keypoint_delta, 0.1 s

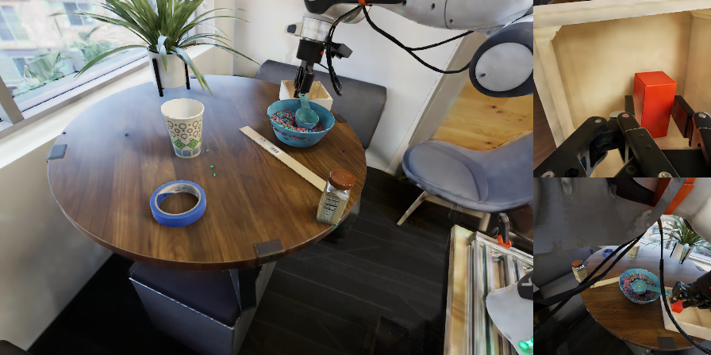R 134 369 775, -11 96 -26, 6 -25 -97, 40. Camera 400, 6 67 74, 100 -10 0

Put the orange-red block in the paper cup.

R500501498502502507502501498
